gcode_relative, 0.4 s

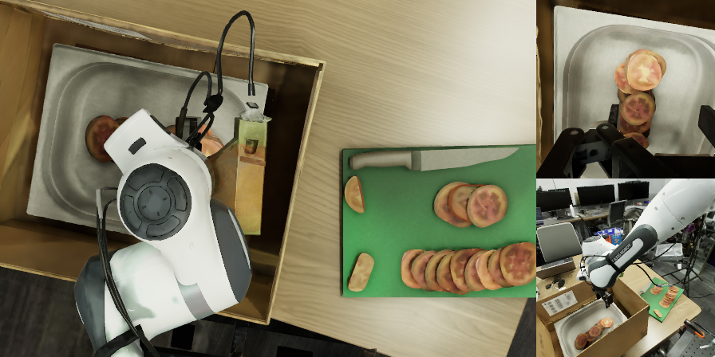R 534 231 216, -1 5 -100, -100 -10 1, 70. Camera 670 83 1256, -13 4 -99, 15 -99 -6

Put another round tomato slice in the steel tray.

G91 G1 X-0.5 Y-73.1 Z72.2 A0.0 B0.0 C0.0 S78.2
